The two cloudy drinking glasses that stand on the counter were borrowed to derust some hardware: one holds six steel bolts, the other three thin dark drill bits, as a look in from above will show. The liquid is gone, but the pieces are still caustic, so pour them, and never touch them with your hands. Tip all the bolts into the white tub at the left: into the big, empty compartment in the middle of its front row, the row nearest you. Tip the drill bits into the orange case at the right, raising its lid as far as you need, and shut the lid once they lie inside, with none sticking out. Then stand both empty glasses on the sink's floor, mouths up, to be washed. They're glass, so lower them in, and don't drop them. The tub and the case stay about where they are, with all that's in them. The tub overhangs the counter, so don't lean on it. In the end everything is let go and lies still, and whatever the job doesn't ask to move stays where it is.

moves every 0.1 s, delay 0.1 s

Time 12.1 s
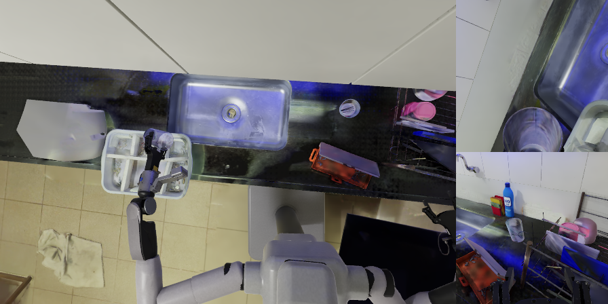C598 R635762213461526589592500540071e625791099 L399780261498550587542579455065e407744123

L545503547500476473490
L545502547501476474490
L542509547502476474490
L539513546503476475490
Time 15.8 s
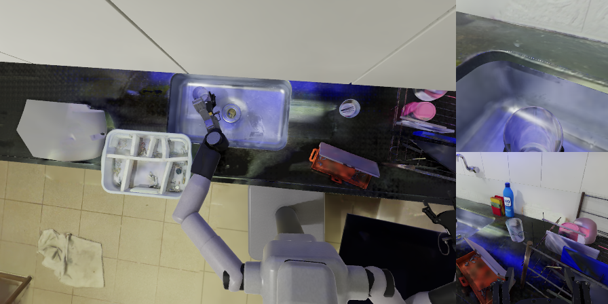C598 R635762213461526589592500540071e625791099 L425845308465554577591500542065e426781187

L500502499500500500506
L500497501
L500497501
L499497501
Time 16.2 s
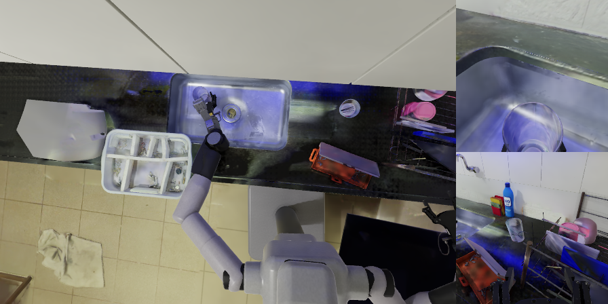C598 R635762213461526589592500540071e625791099 L425847307465555576591500542070e426781187

L499497501
L502487495
L505477489
L507469487
Re500490492 L508466486
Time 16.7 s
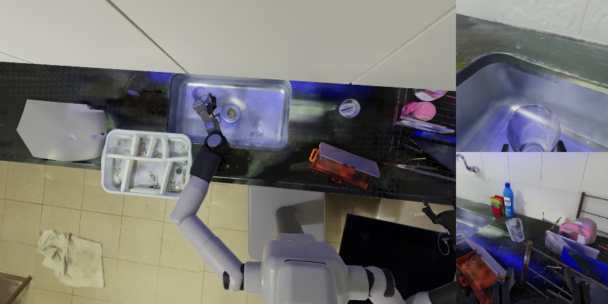C598 R635762213461526589592500540071e625791099 L426841304465554576591501542070e423779184

Re500488490 L506455489
R501503499 L505445492
L505434494
L506429494
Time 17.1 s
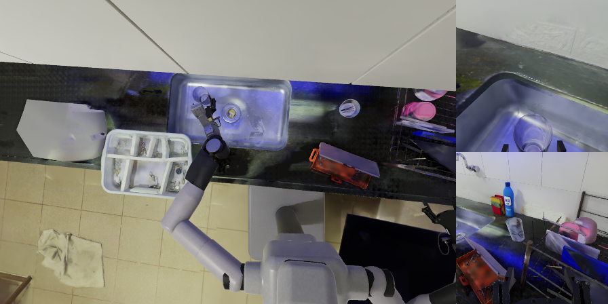C598 R634763213461526588592500540071e625789097 L428823300465555576591501542070e417772180

Re500490492 L518430489503507500460
Re500488491 L529434484504513500460
L542458476505520499460
L551476473507525499462
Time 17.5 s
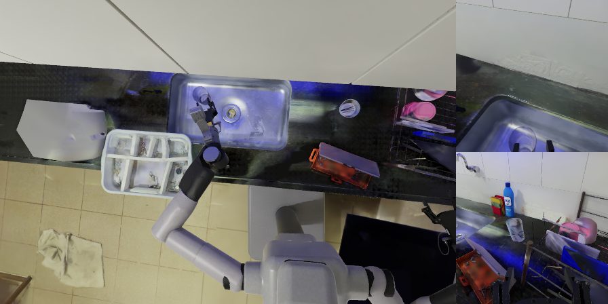C598 R634763213461526589592500540071e624787096 L435800295472554579594500534039e412765175

L554492468506527499473
L554497468505526498490
R491509498498493499460e503485493 L552500468505525497500
R481520496496487498460e507479492 L554500467505526497500
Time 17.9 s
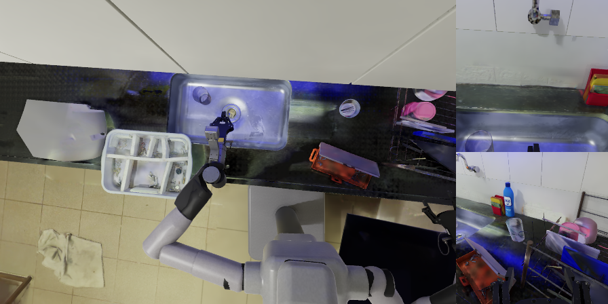C598 R634763213460526588591500542065e625786095 L461792283510544589600495491000e406759161

R473532494493482497466 L556504464504526497500
R470536493493478496485 L560506462505525496500
R469537494493477496495 L562512460505524496500
R468537494494478496500e522468505 L564516457505523496500
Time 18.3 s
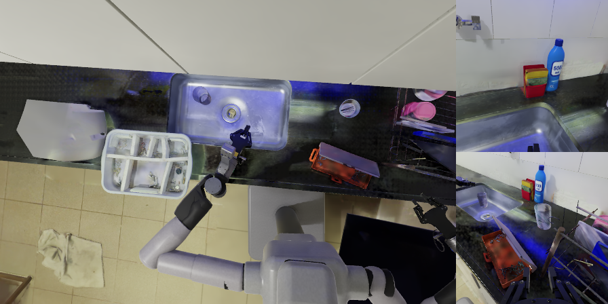C598 R624775210440535572577499564025e629778094 L485792269545534583589493455000e404757155

R467536493494478495500e523466507 L564519457505521495500
R468540491492477495500 L566520456504521494500
R467539492494477495500 L566522455504521494500
R467538494496478494500 L565521456504520493500
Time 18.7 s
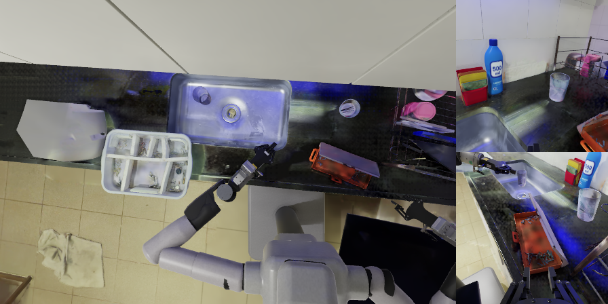C598 R611789207424544548553499585025e638769099 L511798253570523568570494429000e406762158

R470537501497484496500e521486523 L557520461502517494500
R473536508498490498500e518488522 L549517466502515495500
R479531509498495499500 L536512476502511496500
R483523509 L525510483500508497500
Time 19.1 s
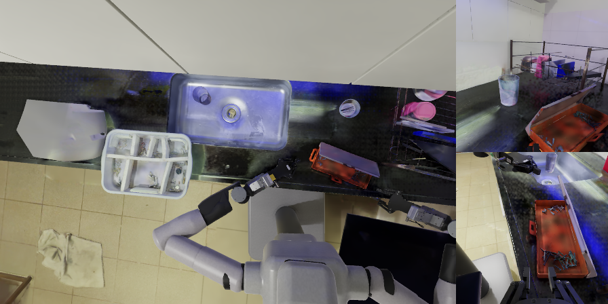C598 R601804208420550532537499593025e645765107 L533804238585514550551494414000e410771166

R490512505 L512505492500504498500
R495504501 L504502497
hold
hold
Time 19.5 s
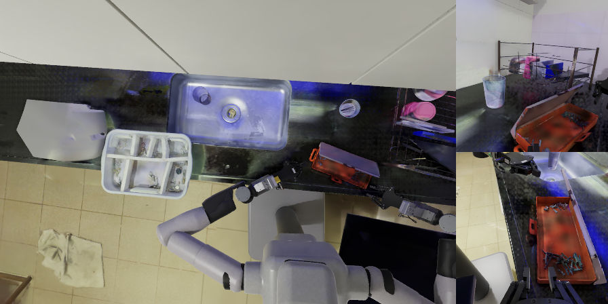C598 R597808210419550531535500593025e647764110 L538805235588512546547493412000e412775169

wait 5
R494506502 L511502497499498499500
R487512505 L523504493499497498500
R482516505 L533504486498498496500
R481517506 L536504485498497496500
R482514505 L537505484498497496500
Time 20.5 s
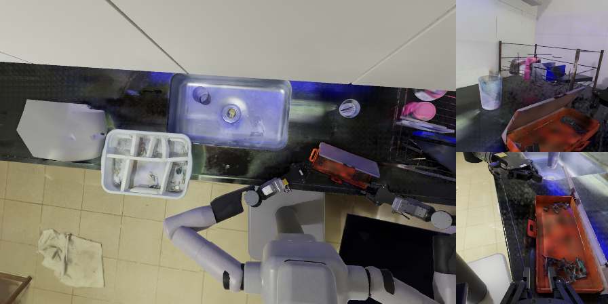C598 R593813212419550532536499593025e648764113 L546807234586510551551491415000e417781173

R484512503 L537504483498497496500
R486510503e502506508 L534504489499497497500
R487509503e502507507 L533501493499498497500
R492504503500500501475 L528498500499498498500
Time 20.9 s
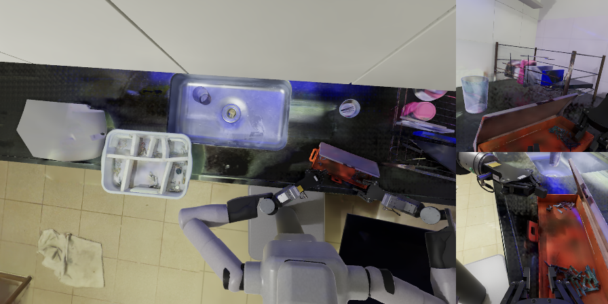C598 R587818214419550531536500593025e650764116 L560808229583506555555487418000e427792178

R497501501500499500475 L524496504
R500500500500500500487 L521494509500498500500
L519492512
L519490512
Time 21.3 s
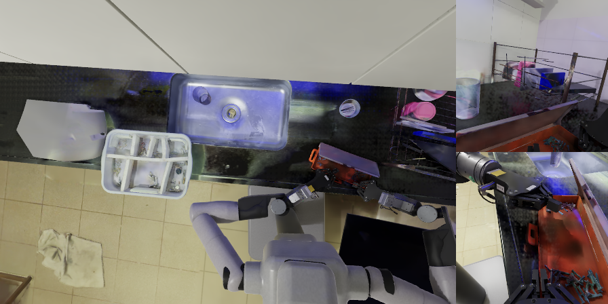C598 R585819215419550530535500594002e650765117 L569807231582506557557486419000e436797183

L518491514500499500500
L516491519499499501500
L513490522498500503500
L510491526494501507500
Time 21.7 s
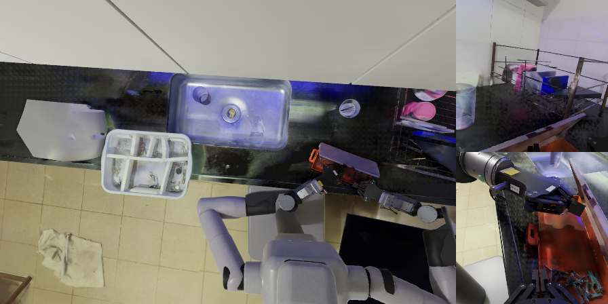C598 R585819215419550531535500594002e650765117 L576805237581508557558485420000e443798188

L510493526491501511500
L509493526492501511500
L508494524493501510500
R500500500500500500523 L494487511496502507500
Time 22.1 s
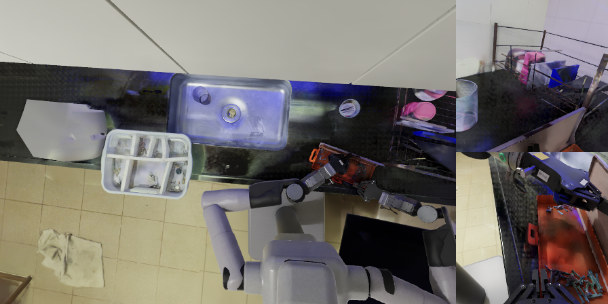C598 R585819215419550531535500594002e650765117 L580805246580528553559483421000e447793195

R500500500500500500523 L482476498500502503500
R508492497500500500517 L468468490501503503500e470485494
R515485494 L461462488501505505500e464479492
R521480494 L461465514502507507540
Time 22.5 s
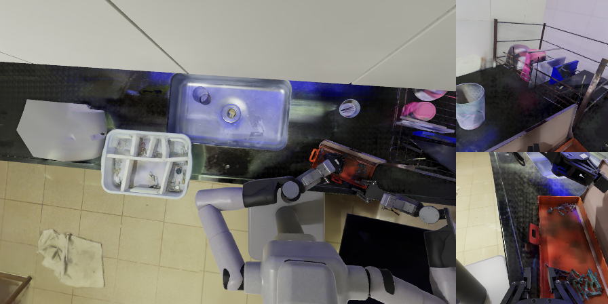C598 R587816213419550530535500594023e649766115 L572797245580535549556485419000e442787197

R524478493501502499500 L465472538503508510540
R529474492503506497500 L470484562503507512540
R532470491504509497500 L479491569502508511540
R533468490505511496500 L485500568502506511529
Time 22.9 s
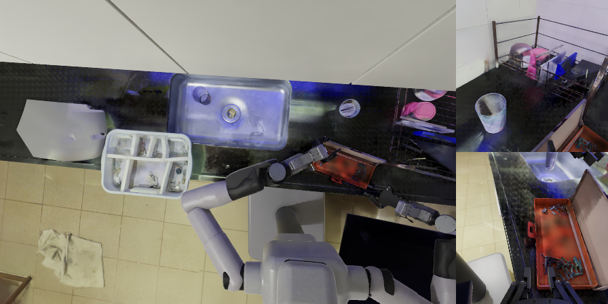C598 R595808211420551533537498593023e646767109 L561789255581544539547492412042e435775198

R533468490505511495500 L490504561502506510516
R525475492504509496500 L500514541501504507500
R519481494503507497500 L507521529501501503500
R509491496501503498500e495493493 L513525512
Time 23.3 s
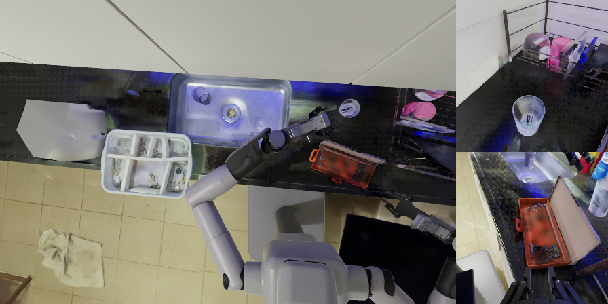C598 R608796207429552547549490586023e637768098 L557791278577554534540500408070e442764206

R503497499e500492497 L512524507
L507514502
L502505500
hold
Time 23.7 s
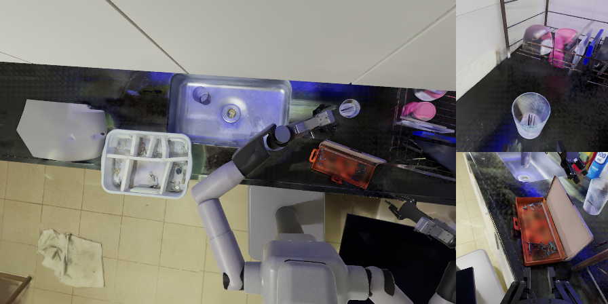C598 R610794206431553550552488585023e636767096 L561800282577554533539500408070e448767208

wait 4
L509506504
L518512509
L525518509
L526520509
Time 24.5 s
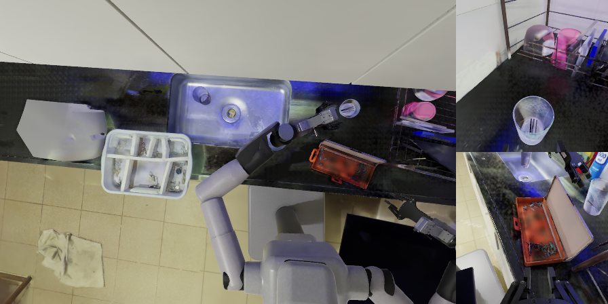C598 R610794206431553549552488585023e636767096 L565802284577554533539501408070e452767210

L523518507
L519515506
L515512505
L514511505
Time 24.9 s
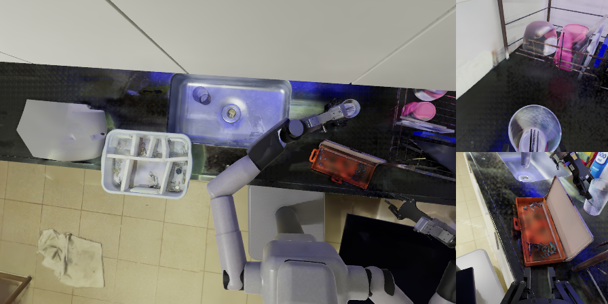C598 R610794206431553549552488585023e636767096 L573808288578554533539500408070e461769212

L509507502499500501460
L503503500499500501460
L500501500500500500460
L500501500500500500460
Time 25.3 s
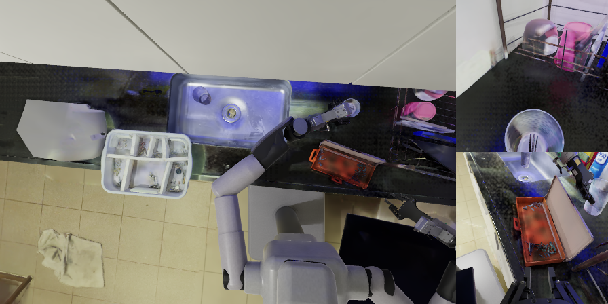C598 R610794206431553549552488585023e636767096 L576810289577554533539500408065e465770212

L500501499500500500460
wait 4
L499488500
L499476500501501501490
L499457499510507504490
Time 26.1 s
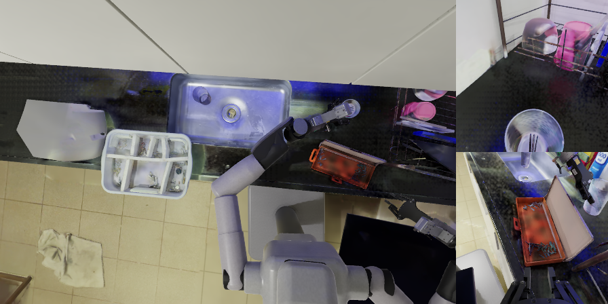C598 R610794206431553549552488585023e636767096 L576809288577555532539500408065e464768213

L500443496518513506490
L499440492524517509490
L498442489528520512490
L498456481529523512490
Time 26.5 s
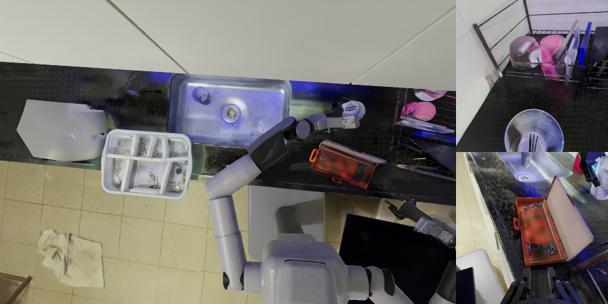C598 R610794206431553549552488585023e636767096 L575794286577556531523522405065e461758214

L498469475528525512490
L498487467527526513490
L500492464527526513490
L500496461526527512490
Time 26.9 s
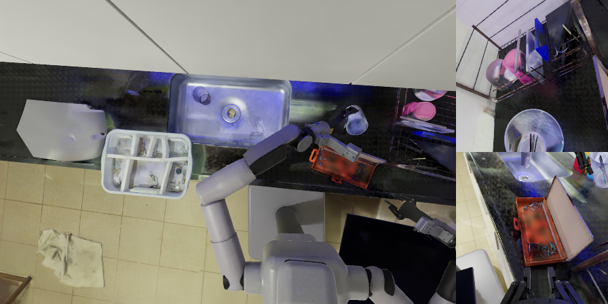C598 R610794206431553549552488585023e636767096 L575782274576559526478562424065e455744213

L500495462527527511490
L499496463527528510490
L500495461526528509490
L499496462526528509490
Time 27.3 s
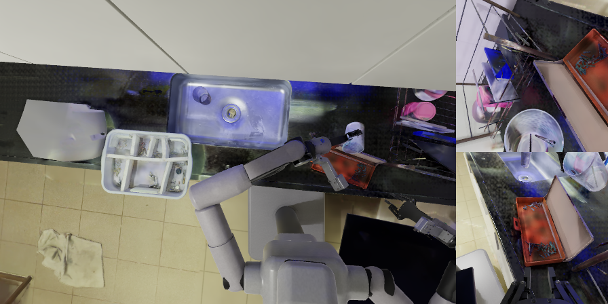C598 R610794206431553549552488585023e636767096 L574782259575563519444576467065e452737210

L500496462526529508490
L500496463525528507490e496490496
L500496463525528507490e497491496
L502495463525530506490
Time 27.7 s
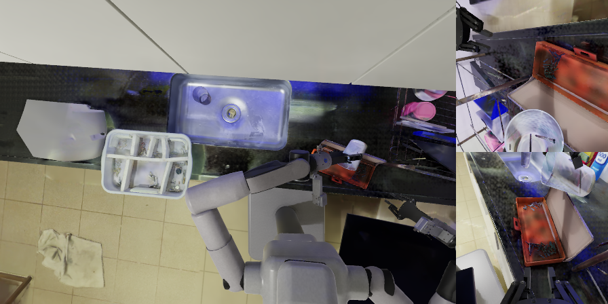C598 R610794206431553549552488585023e636767096 L574783244573567513432570522065e450731208

L503494464525530506490
L505497474522529505490
L508498481520529503490
L509500491519529502490
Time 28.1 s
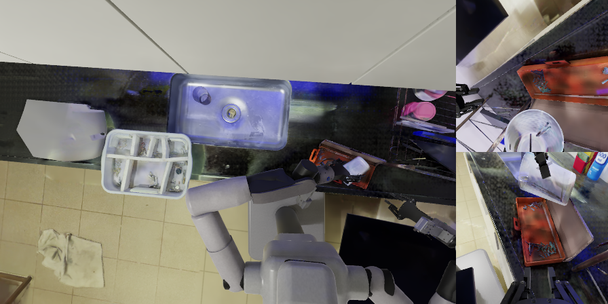C598 R610794206431553549552488585023e636767096 L575783231571570505447549570065e452729208

L510502493517529502490
L511502494517528501490
L511502494517529500490
L511502493516529500490
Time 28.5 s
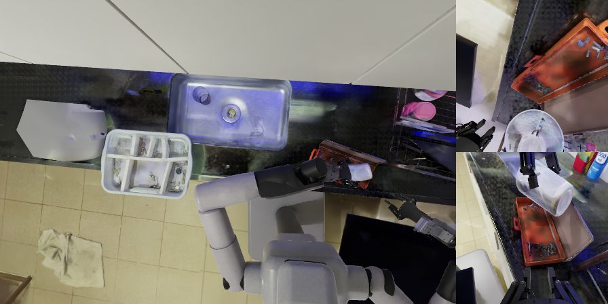C598 R610794206431553549552488585023e636767096 L578785229568573494483524595065e458731211

L511502495516528499490
L508500496513522499490
L506500499510516500490
L504498500506509500490
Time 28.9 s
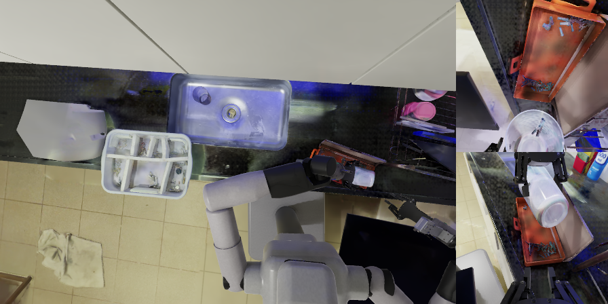C598 R610794206431553549552488585023e636767096 L581787226564575484518505598065e465729212

L502498501502502500490
L501497501
L501497501
L501497500
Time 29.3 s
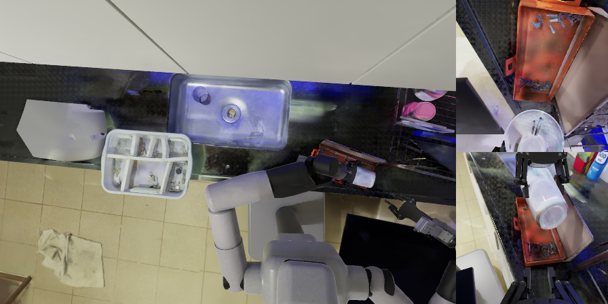C598 R610794206431553549552488585023e636767096 L581787226563576484523502597065e467727211

L501497500
L501498500
L501498500
hold
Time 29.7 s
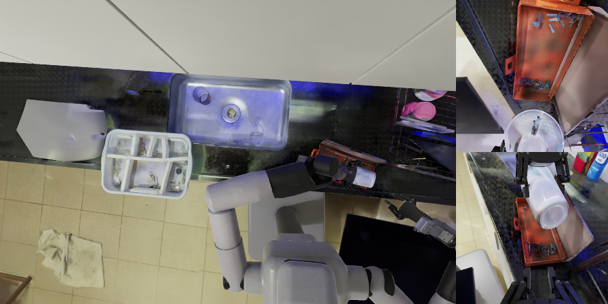C598 R610794206431553549552488585023e636767096 L582786226564576484523502597065e466727211

hold
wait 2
L500510502500502495490
L499521504500503491490
L495533506499503490490
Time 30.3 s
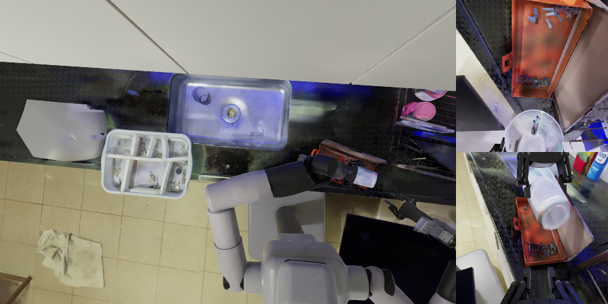C598 R610794206431553549552488585023e636767096 L583786226566573484524500597065e466728212

L495536505499504489490
L494530504498503488490
L493522503496501487490
L493512502496500486490
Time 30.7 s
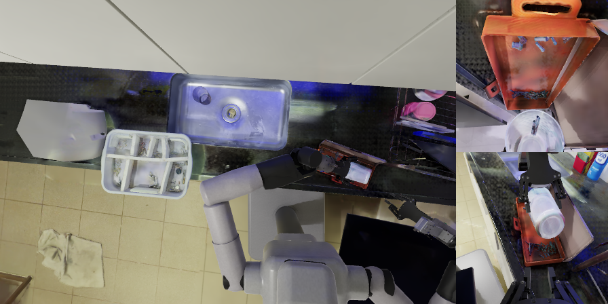C598 R610794206431553549552488585023e636767096 L581798229576562480529496596065e460740213

L492507501495500486490
L492503501495500487490
L492503501496499488490
L495502501498499493490
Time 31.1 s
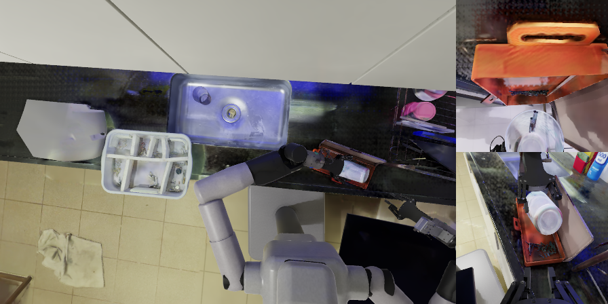C598 R610794206431553549552488585023e636767096 L578800230588542477528495596065e453750212

L498503500
L501501498
L501501498
L502494497499500498490
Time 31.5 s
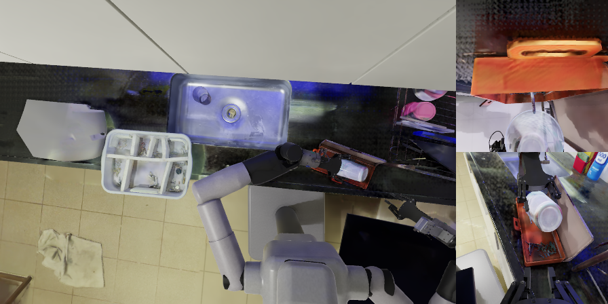C598 R610794206431553549552488585023e636767096 L577800231589539477527495596065e451753211

L503488497499500495490
L504483497498500494490
L503484498498500494490
L503485497498500494490
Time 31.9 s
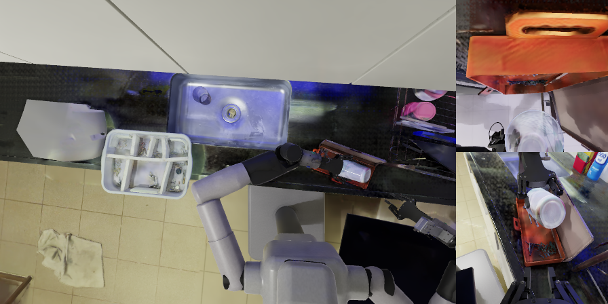C598 R610794206431553549552488585023e636767096 L579795230592533477526495596065e450753211

L503487497498500495490
L502492498499500497490
L500497499
hold
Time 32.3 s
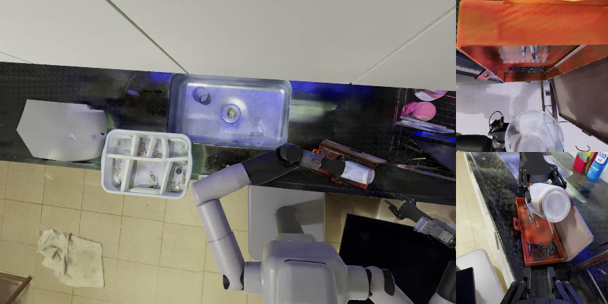C598 R610794206431553549552488585023e636767096 L580791229593527476526495596065e449753211

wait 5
L499494500493496505490
L498488500486492511490
L496478499481487516490
L495474499477483519490
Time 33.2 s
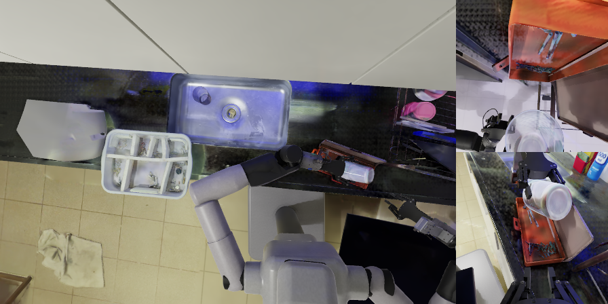C598 R610794206431553549552488585023e636767096 L579789229592534480516513598065e448750210

L493472498475481519490
L493472499476480518490
L481480507476478513490
L471487515476475508490
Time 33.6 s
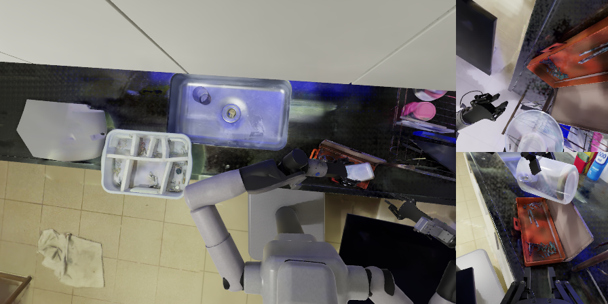C598 R610794206431553549552488585023e636767096 L576779229586551490480550584065e445741208

L459498525475472505490
L455501528475472502490
L452504531475471500490
L452503530474471499490
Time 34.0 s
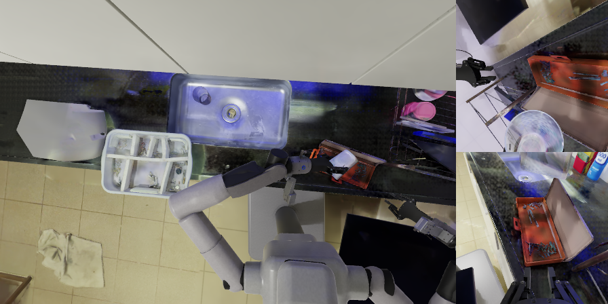C598 R610794206431553549552488585023e636767096 L563778237584554502453571552065e435739202

L452503529474471497490
L453503530475471496490
L452504530476471495490
L453502529476471494490
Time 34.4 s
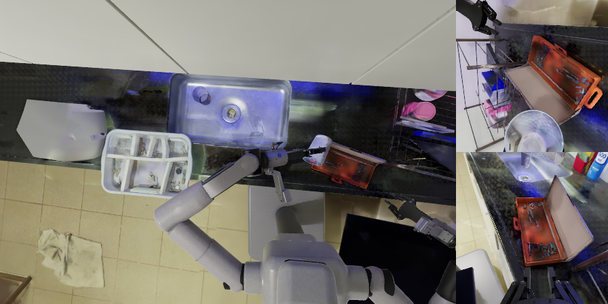C598 R610794206431553549552488585023e636767096 L541780250582554518446584491065e422740191

L452502529475471493490
L453502529476471492490
L453502530477471491490
L452503530477470490490e487511481
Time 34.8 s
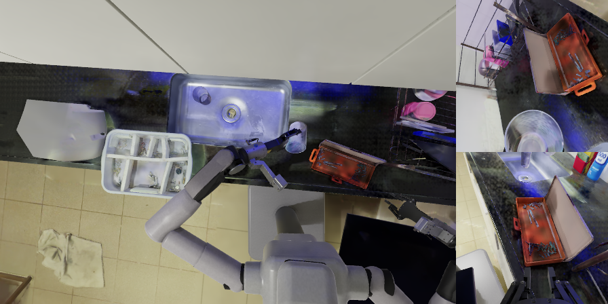C598 R610794206431553549552488585023e636766096 L523781262577555532470576442065e415742182

R491497507499500499540 L452504531477470488490e489512483
R482493514498499498540 L452503530478471487490
R471489522498497496535 L454507531479470486490
R467487528498497495516 L457511531480470486490
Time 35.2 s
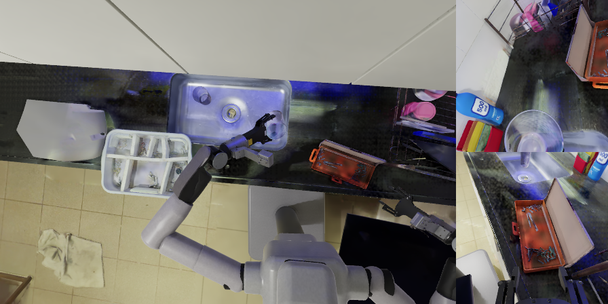C598 R605792210432556548552489585060e640765100 L504783273570555545514552416065e411746176

R464488531498497495506 L467528529482471486490
R464490533497497495500 L475540529484471486490
R466493533497496495500e527493555 L488557524486474488490
R469495534498496495500e523490557 L497563522489476489490
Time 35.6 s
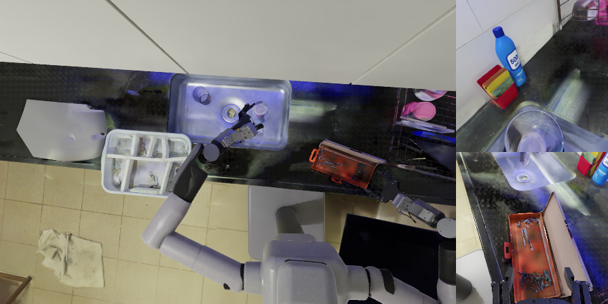C598 R592789223435562544549490587070e650762116 L491795285559554560558523422065e411750176

R472498536499497496500 L503567519490478489490
R474501536498497496500 L503568518491479490490
R476505536497497496500 L504563514494486493490
R478506537497498495500 L505558510496492496490
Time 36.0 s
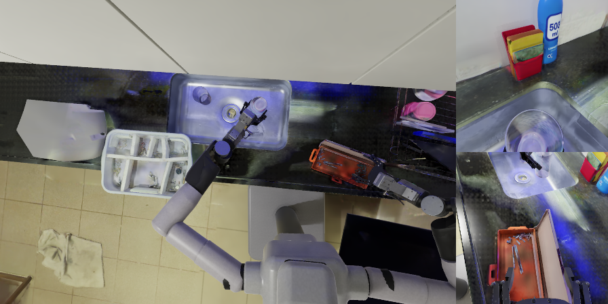C598 R581788237437567540545490588070e656756138 L490820293547554570582504442065e416760183

R483506529498498496500 L503551507498496498490
R486505522498498497500 L503546504e514525508
R494504512 L502533502e510519504
R498502504 L502521502
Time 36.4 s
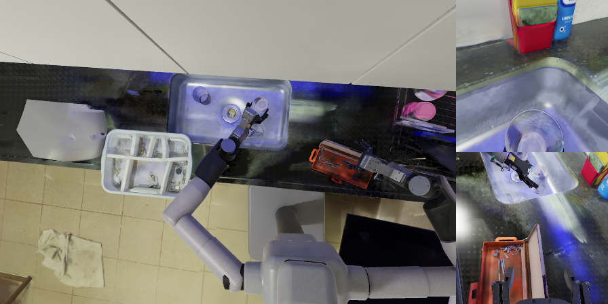C598 R574790248439570537543490590070e656749154 L491840296545555570585500447065e421768188

L501513503
L501513502
L501509501
L501503500
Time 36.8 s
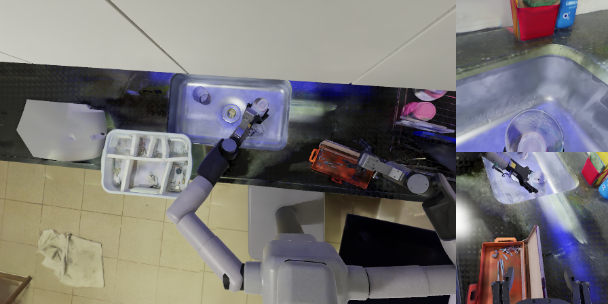C598 R574790248440571536543490590070e656748156 L491845296545555571585499447065e423772189

L500502499
L500502499
L500502499
L500502499
L500502499
L500502499
